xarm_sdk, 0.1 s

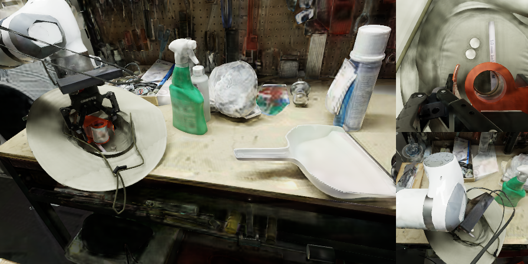R 450 -152 47, -15 -18 -97, -81 59 1, 76. Camera -21 -613 430, 77 28 -57, 28 -95 -9
arm.set_servo_cartesian([450.0, -151.8, 46.6, 179.1, -13.3, -125.8])
arm.set_gripper_position(733)

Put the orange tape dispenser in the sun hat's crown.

arm.set_servo_cartesian([462.2, -160.5, 48.7, 180.3, -13.1, -126.3])
arm.set_gripper_position(345)
